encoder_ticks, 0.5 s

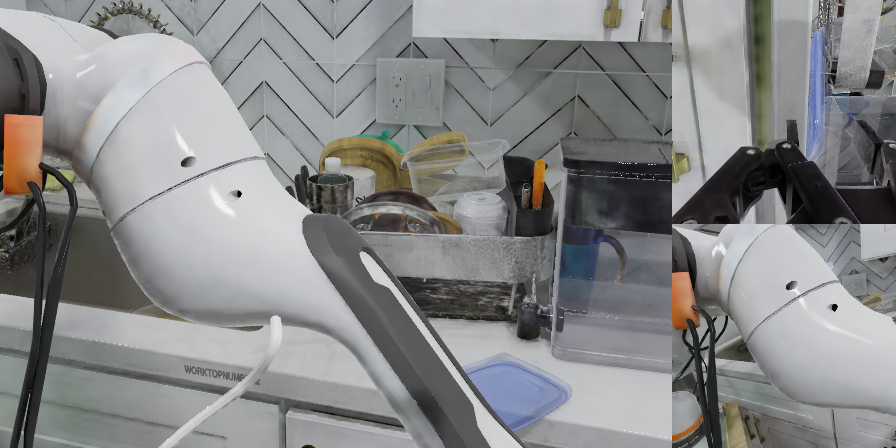R joints -47 43 -12 -104 90 82 -58, 532 -330 7, 77 64 -4, 4 2 100, 44. Camera 76 -760 442, 53 79 -32, 83 -56 0
1512,2539,1917,860,3069,2978,1387,44

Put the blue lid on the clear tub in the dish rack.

1512,2564,1939,887,3081,2968,1389,43
